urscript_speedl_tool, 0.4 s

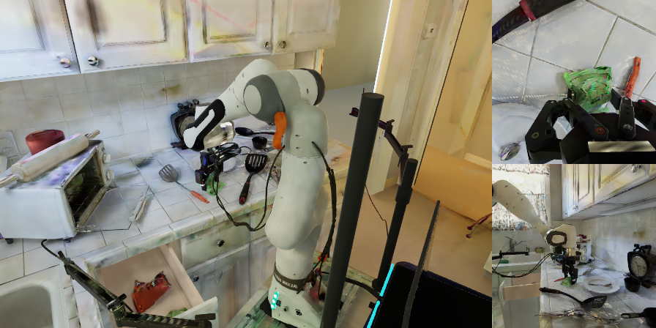R -143 708 1133, 1 100 0, -60 0 -80, 70. Camera 721, 0 47 88, 100 0 0

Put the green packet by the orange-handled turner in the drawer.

speedl(in_tool([0.007, 0.020, -0.150, 0.00, 0.00, -0.04]), a=5)
rq_move(169)
